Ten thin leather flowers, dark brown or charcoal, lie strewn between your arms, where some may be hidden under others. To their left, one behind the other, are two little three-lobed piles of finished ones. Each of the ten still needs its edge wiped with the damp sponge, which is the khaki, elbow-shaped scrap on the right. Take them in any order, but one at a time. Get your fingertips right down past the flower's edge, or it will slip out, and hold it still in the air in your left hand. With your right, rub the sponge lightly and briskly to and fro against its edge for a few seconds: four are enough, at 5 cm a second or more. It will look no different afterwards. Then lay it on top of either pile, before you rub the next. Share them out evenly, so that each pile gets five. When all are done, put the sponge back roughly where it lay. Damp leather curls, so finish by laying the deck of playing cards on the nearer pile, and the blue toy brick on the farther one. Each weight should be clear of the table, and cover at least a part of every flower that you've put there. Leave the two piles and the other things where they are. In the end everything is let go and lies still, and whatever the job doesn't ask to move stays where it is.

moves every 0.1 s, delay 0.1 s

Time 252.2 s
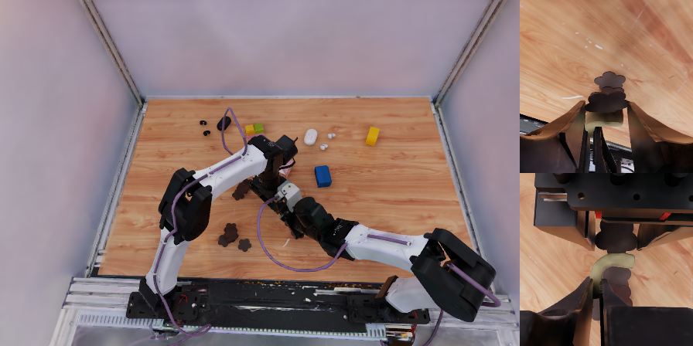C559 R507728348447559560574498567009 L504730359505600500574496567040

R492499494500496501492
R488499489500495501492
R498499500500499501492
R509499512500504501492
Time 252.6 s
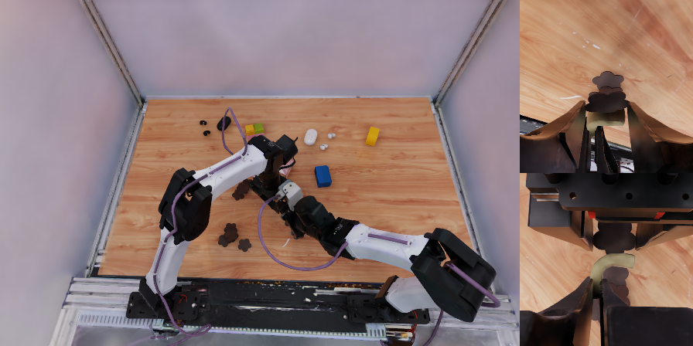C559 R507728348447560560574498567009 L503730359505600500574497567040

R507499510500503501492 L502499502
R499499502500500501492 L502499502
R491499494500496501492
R488499490500495501492
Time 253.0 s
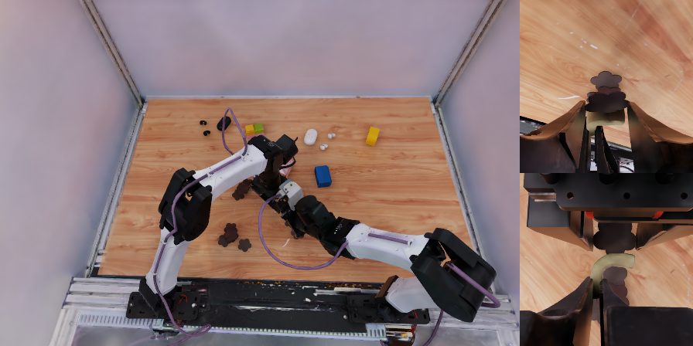C559 R507728349447560560574498567009 L504730360506600501574495567040

R498499501500499501492
R509499513500504501492
R506498510500503502492 L501499502
R499498502500500502492 L502499502
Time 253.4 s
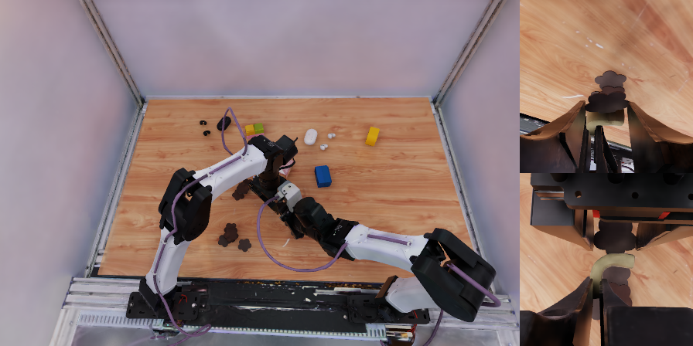C559 R507728348447560560574498567009 L504730359505600500574496567040

R491498494500496501492
R487498490500494501492
R494498497500498501492
R501498504500501502492
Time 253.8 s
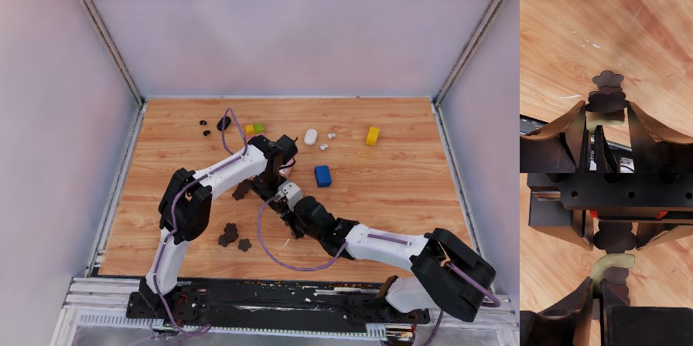C559 R507728348447560560574497568009 L503730359505600500574497567040

R506498510500503502492 L502499502
R508498513500504502492 L502499503
R508498513500504502492 L502499503
R504498508500502502492
